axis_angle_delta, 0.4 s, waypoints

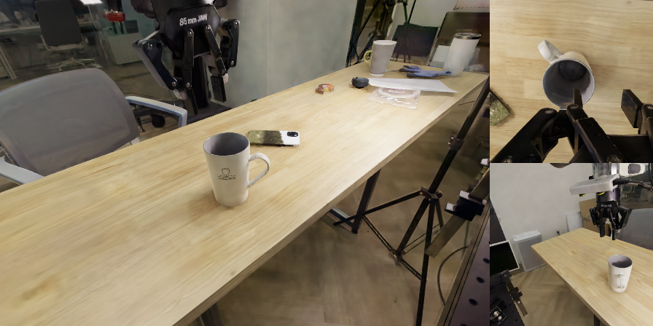R 498 24 225, -2 -7 -100, 1 100 -7, 42. Camera 214 208 351, 61 -54 -58, -69 -72 -5

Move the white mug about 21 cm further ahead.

position: 1.2 1.0 -5.2; rotation: -0.12 -0.96 -0.27 1.0; gripper: 4.2
